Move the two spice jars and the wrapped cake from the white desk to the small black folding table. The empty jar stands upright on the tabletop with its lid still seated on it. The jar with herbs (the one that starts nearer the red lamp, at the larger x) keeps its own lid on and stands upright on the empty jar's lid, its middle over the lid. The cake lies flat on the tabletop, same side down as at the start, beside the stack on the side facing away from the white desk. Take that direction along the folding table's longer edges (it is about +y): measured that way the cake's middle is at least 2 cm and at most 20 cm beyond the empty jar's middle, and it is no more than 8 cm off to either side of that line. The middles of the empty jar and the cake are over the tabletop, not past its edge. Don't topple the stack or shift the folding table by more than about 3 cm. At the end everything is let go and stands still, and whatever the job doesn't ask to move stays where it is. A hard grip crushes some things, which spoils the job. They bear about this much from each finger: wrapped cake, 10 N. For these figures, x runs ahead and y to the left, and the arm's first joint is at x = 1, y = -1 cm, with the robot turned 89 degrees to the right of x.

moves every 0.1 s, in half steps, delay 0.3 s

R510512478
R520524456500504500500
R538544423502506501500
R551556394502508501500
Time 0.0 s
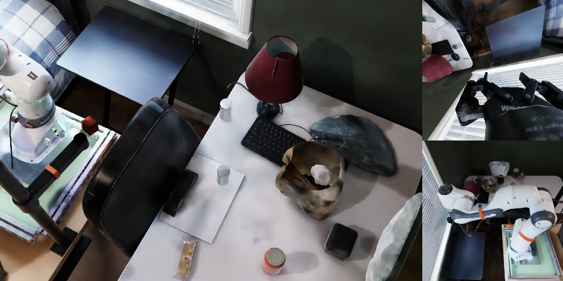C562 R434790561525597505430514570087e348721459

R563568368504510500500
R566574352504512500500
R566576348505514498500
R562578346505516498500
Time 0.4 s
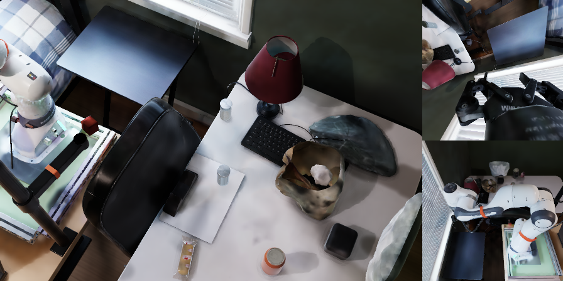C562 R439797551522597503433513573087e348722457

R561576348505518498500
R562576350505518498500
R564576351504520500500
R566576352504520500500
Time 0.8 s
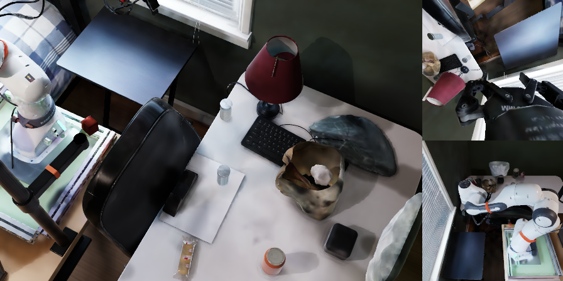C562 R450809529521598503440510580087e346722453

R570576352504520500500
R574576354502522501500
R579576352502522501500
R581576352501522503500
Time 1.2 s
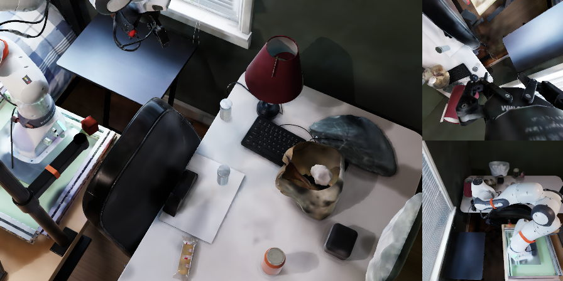C562 R460821507519598503451507587087e346723451

R586572352501522503500
R590568352501522503500
R599560352501522503500
R604556350501520503500
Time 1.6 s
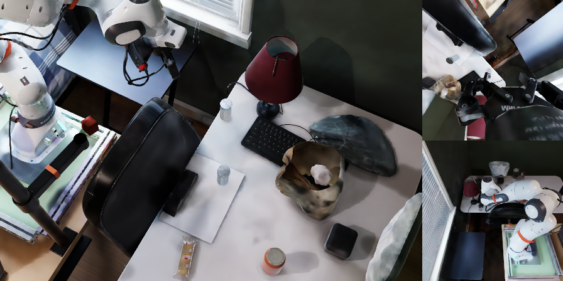C562 R469832484518598503462504592087e352722454

R610552346498520504500
R616552344497518503500
R618554343495516502500
R620560344494514504500
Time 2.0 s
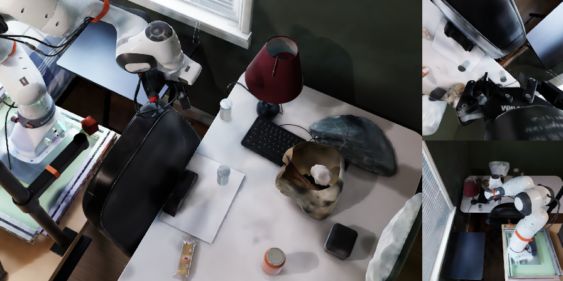C562 R480841462516599505474499597087e365722459

R615578350494510504500
R608594360495508506500
R590608392496502505500
R573616417
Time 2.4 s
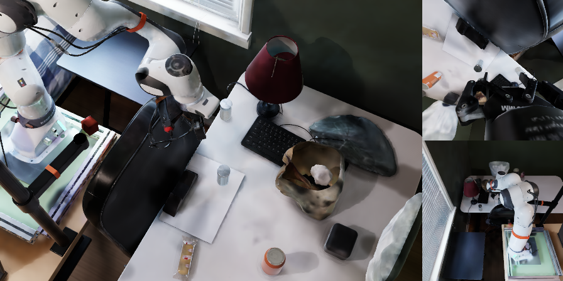C562 R494848440516599504484498599087e384728469

R553604452
R541586473
R534550487
R529520494
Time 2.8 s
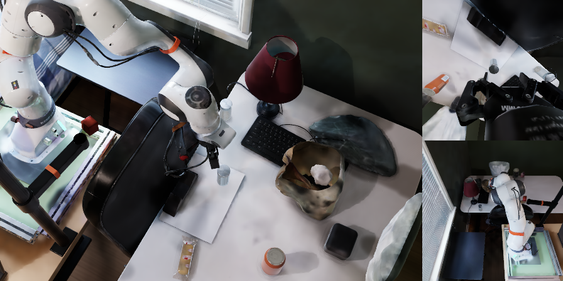C562 R503863424513599502488500599087e404739472

R525500494
R520492494
R518492495
R511494494
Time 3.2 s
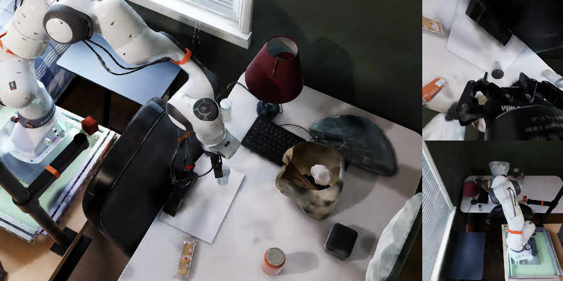C562 R506873422511599501487501599087e412746472

R508498497
hold
hold
hold
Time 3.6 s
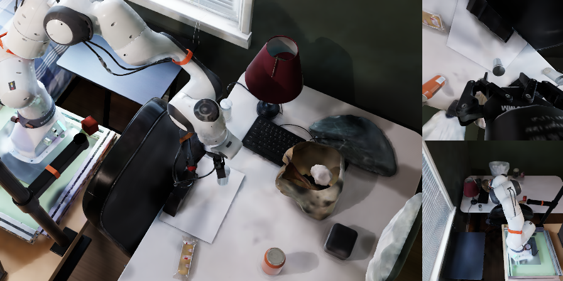C562 R508872421514599502486500599087e412746472

hold
hold
hold
hold
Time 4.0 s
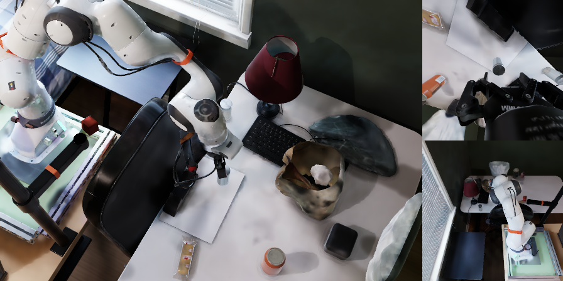C562 R508872421514599502486500599087e412746471

R502520496
R506538492
R511564490
R515582487
R518588489
R519584491
R519568493
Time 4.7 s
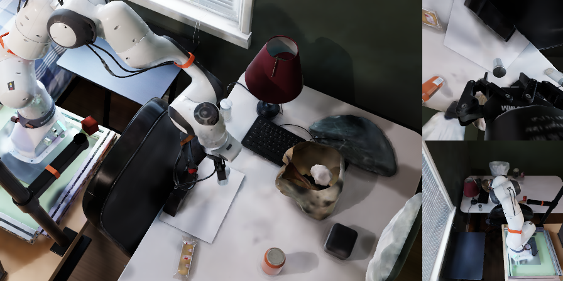C562 R509876421514599502486500599087e414749471

R518552495
R515528496
R514512498
R512500499
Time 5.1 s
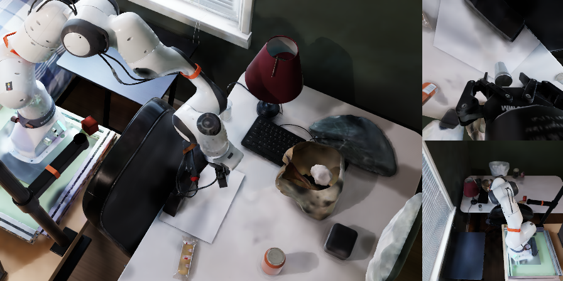C562 R510888420513599502486500599087e420755470

R509496500
R506496501
R504498502
hold
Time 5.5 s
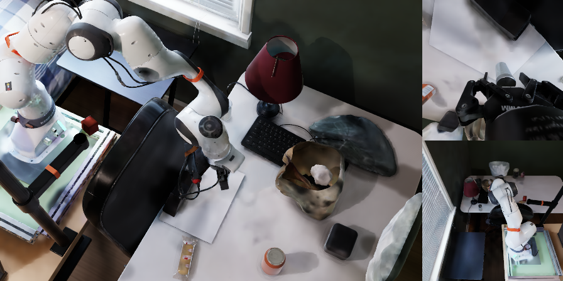C562 R511892420514599501486500599087e422758469

hold
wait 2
R500500500502500501460
R500500500501500503460
R497500501501500503460
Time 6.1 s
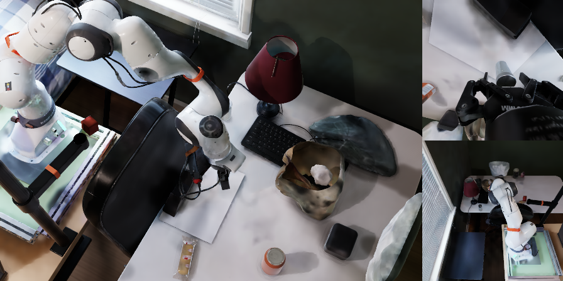C562 R512891420514599502486500599087e422758469

R497500501501500503460
R497500501501500503460
R497500501499500502464
R498500499499500502473
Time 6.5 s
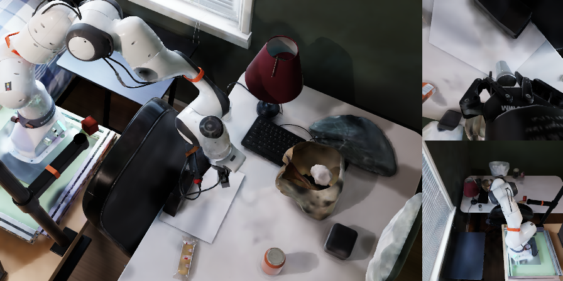C562 R512891420514599502486500599065e422758469

R498500499499500502476
R498500499499500502476
R497500497499502502476
R497500497
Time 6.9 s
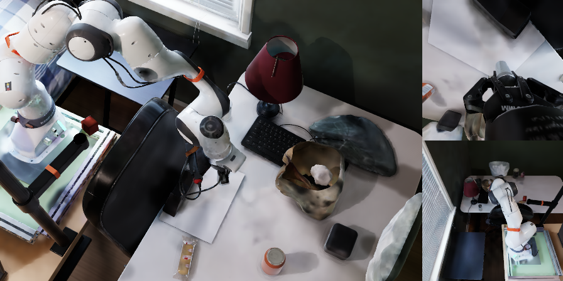C562 R512891420514599502486500599044e422758469

R497500497
hold
hold
R499474502
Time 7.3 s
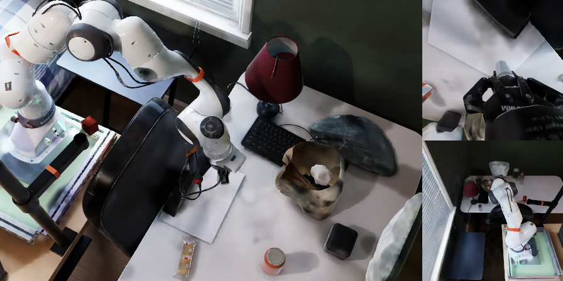C562 R512891420513599503486499599044e422758469

R498448504
R495406524
R490370546501498498490
R478356591503494497490
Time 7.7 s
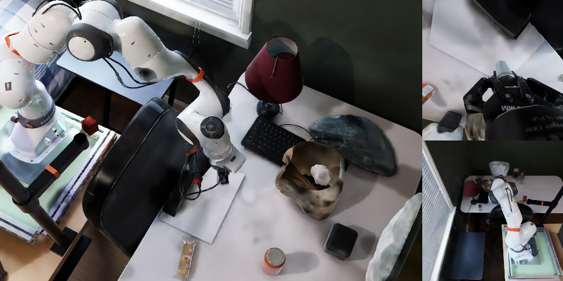C562 R511891419513599502487500599044e421758469

R458356628503492497490
R441384662505488498490
R429410683505486498490
R421436690507482499490
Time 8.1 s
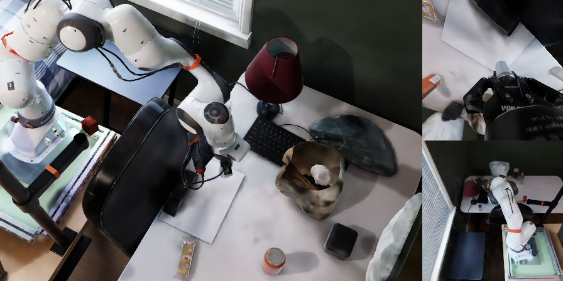C562 R513876424512599500485502599044e416751472

R420452688505482498490
R419462681503480497490
R421468677503480495490
R417474675503478495490
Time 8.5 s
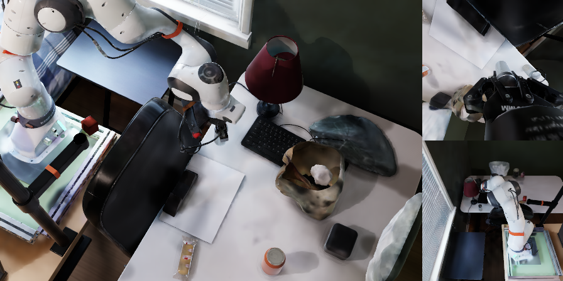C562 R508863449511599502478501597044e403739479

R415480675505478494490
R408490671505476494490
R403496669505476494490
R396504664505476494490
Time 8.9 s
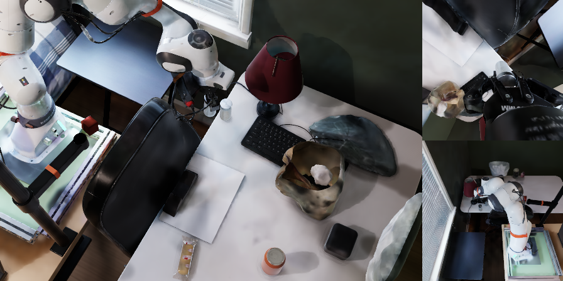C562 R499860476510599502468501595044e393733482

R391510661507476494490
R387520655507476494490
R385526650507476494490
R386536643504476495490
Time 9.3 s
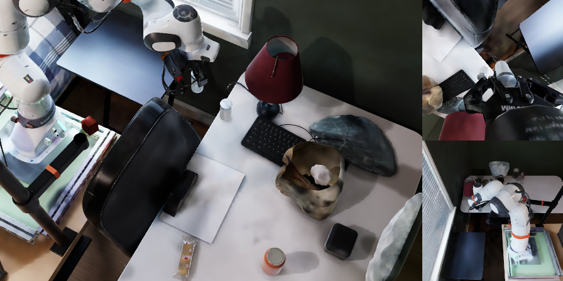C562 R487862501510599503457501590044e386730484

R385544641504478495490
R390556634504480495490
R394570630504480495490
R402590622504482495490
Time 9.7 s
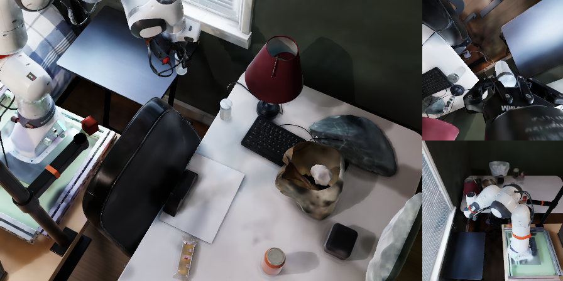C562 R471868524509599505446500584044e382729488

R411606617504486495490
R425624602504490495490
R437636590504494495490
R460632568
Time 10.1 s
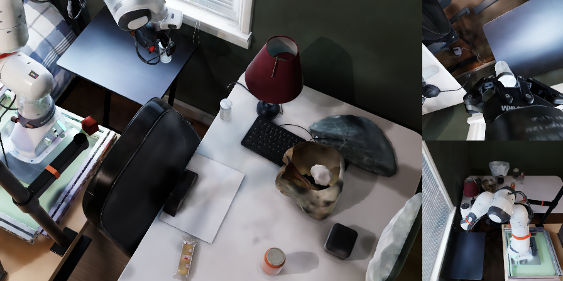C562 R457876542509599507438500579044e380731495

R479622550
R498594532
R509570519503504497490
R513542515505504498490
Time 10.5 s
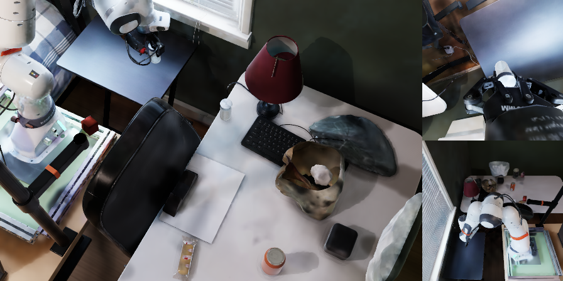C562 R444897556509599507434500575044e386741510

R512522512506504496490
R508506512506502496490
R502502510505502498490
R501502507
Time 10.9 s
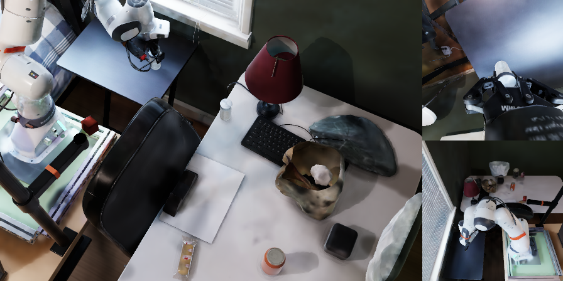C562 R443909558509599506434501575044e390750517

R499502506
R499502506
R499502506
R498502504
hold
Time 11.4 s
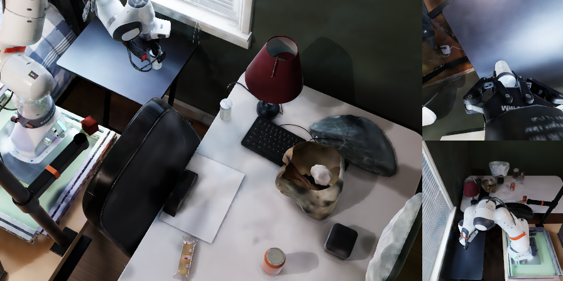C562 R444909559509599507434501576044e391751517

hold
hold
hold
hold
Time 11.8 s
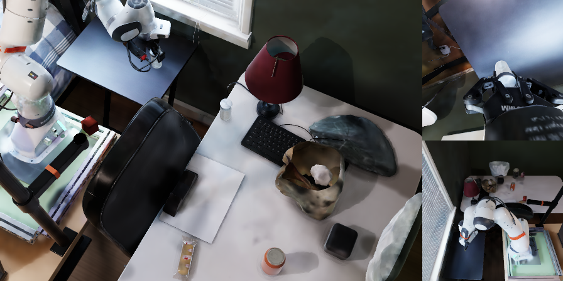C562 R444909559510599509436500577044e392751517

R497502497500498500536
R497502497500500500536
R497500497500500500536
R499500497500500500534
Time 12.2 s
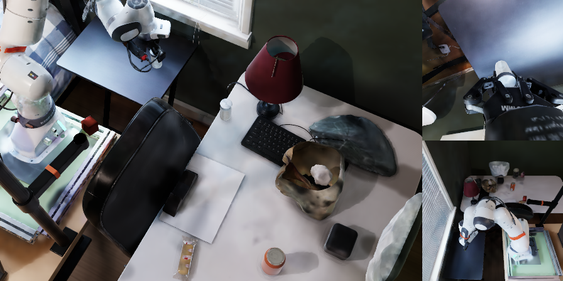C562 R444909560510599509435500576044e392751517

R500496500500500500525
R502490501501500498516
R504490502501500498507
R502490501
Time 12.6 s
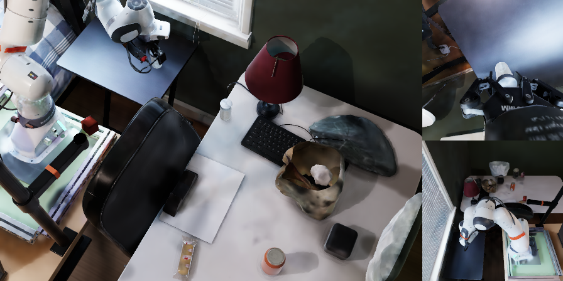C562 R444910559510599509435500576063e392752517

R500492500
R500492500
R498492499
R498494499
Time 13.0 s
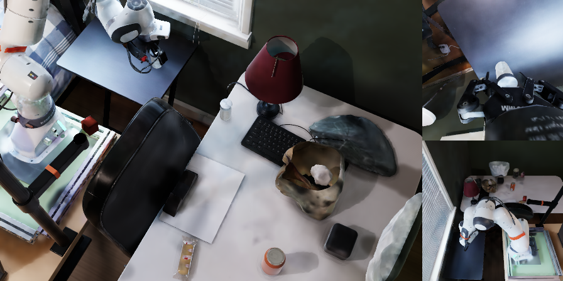C562 R444910559511599509435500576079e392752517

R497496497
R497498497
R498472495499500502508
R500446496499500502508
R510406487499500502506
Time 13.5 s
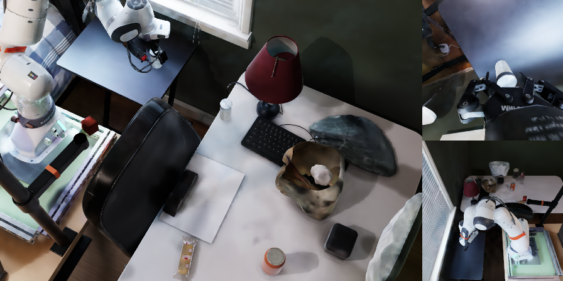C562 R444909559511599510435500576079e392751517

R517374477
R537356453497508501500
R552352429497516503500
R572370406498530504500
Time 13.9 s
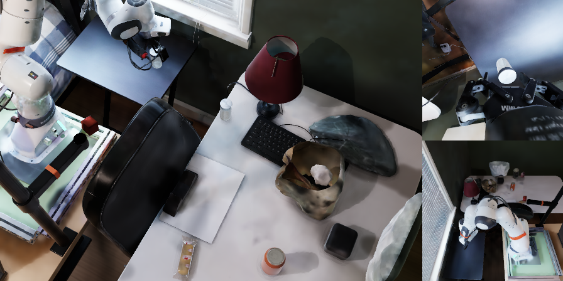C562 R446902559511599510435500576087e389746513

R586390390498538504500
R596416381498546504500
R604436379497550503500
R605452381497554503500
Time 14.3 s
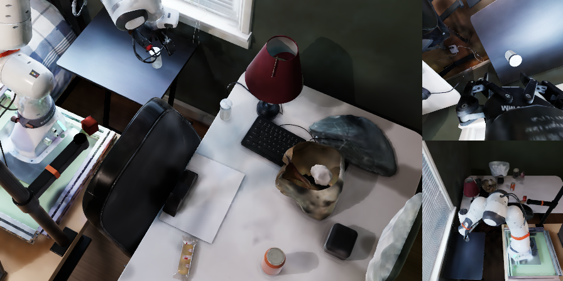C562 R457882549512599509442500581087e383735502

R610460385497556501500
R607468391496556500500
R603474391496556500500
R595482390495556502500
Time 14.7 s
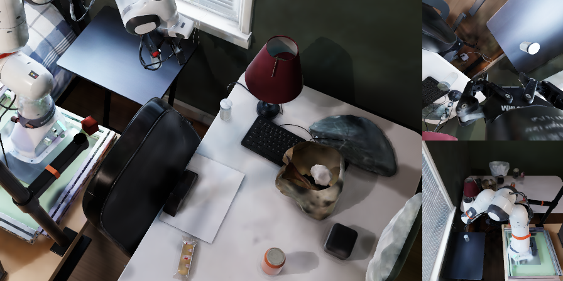C562 R471871530513599507464498593087e382731493

R590488385495556502500
R583494382495556502500
R578498379495556502500
R569502380495558502500
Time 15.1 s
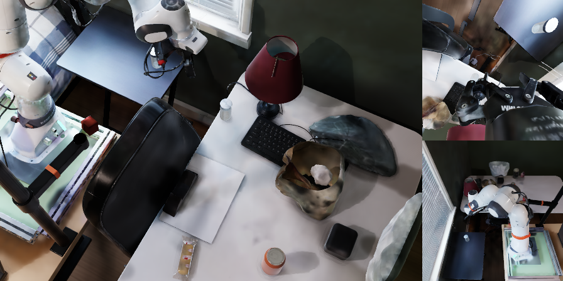C562 R482866515514599504488497599087e384731489

R561504381495558502500
R554504382495558502500
R549506379497558503500
R543506379497558503500
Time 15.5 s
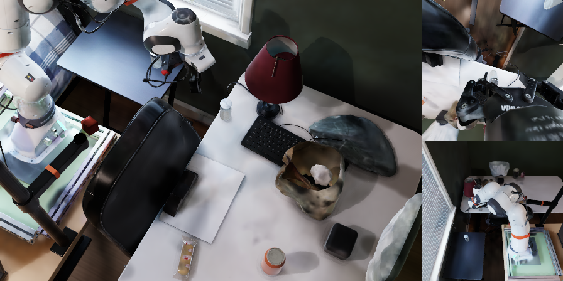C562 R492864494514599499519498598087e388732487

R540506375497558503500
R534506373497558503500
R532506374497558503500
R528506372495558502500
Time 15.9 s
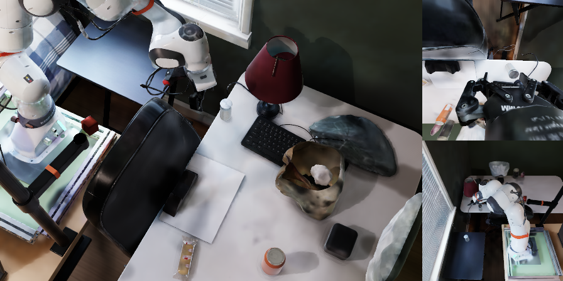C562 R496864475513599495546498589087e392733486

R524506370495558502500
R522508367495558502500
R521508364497558503500
R516510360497558503500
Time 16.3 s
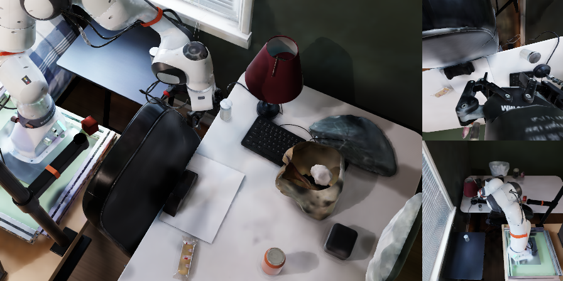C562 R497864458511599493567498575087e395734484

R515510357497558503500
R511512351497558503500
R509512348497556503500
R503514341497556503500
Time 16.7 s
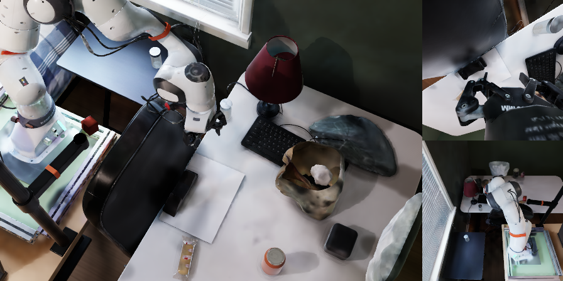C562 R496865435508599490587498550087e400737481

R499516334497556503500
R492518327496556505500
R487520322496554505500
R483526321496550505500
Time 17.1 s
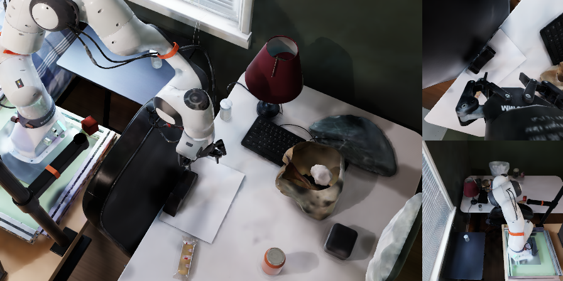C562 R493865413505599489597498523087e406741476

R482530320496546505500
R477542324496532505500
R476552328498522504500
R481570355498510504500
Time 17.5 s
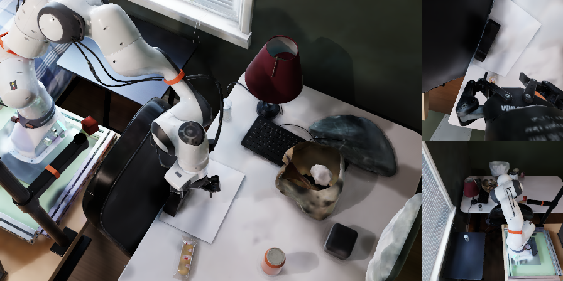C562 R487867387501599488600498497087e412746468

R486582377
R500586419
R513584449
R524562471
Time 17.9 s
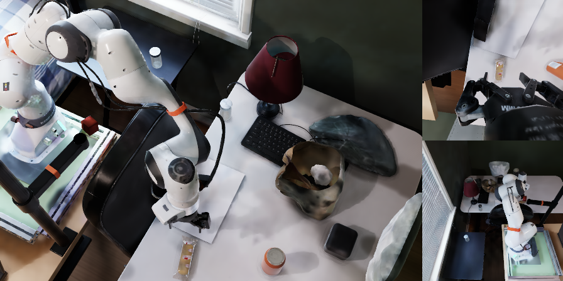C562 R480871365499599486599498484087e417753458

R528542482
R528524487
R526516488
R521514488
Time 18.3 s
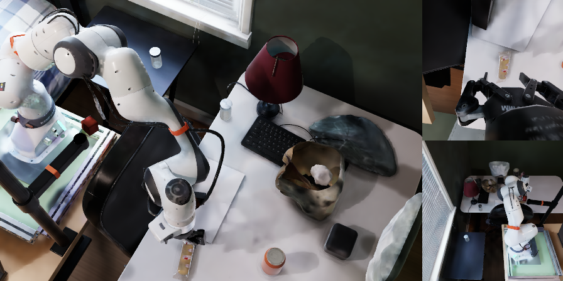C562 R477881356497599487599501484087e421760451

R517514488
R509514491
R503510493
R501504498
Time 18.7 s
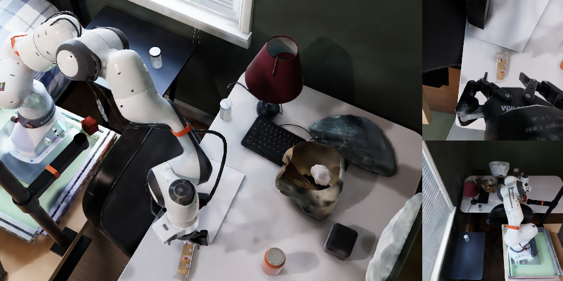C562 R479882355498599487599500485087e423762451

hold
R501496503
R498496504
R498496504
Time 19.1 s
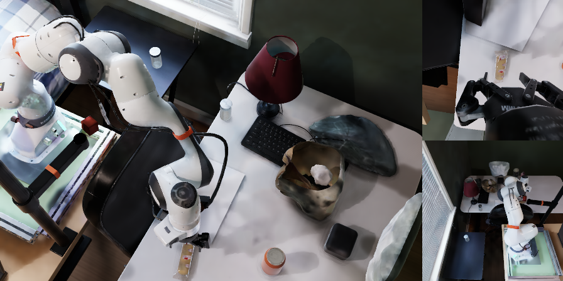C562 R480884354498599486599500485087e423764450

R498496504
R497496503
R498496504
R498496504
R498496504
R498496504
R497496503
R497498503
R497498503
R496500505
R494500504
R494500504
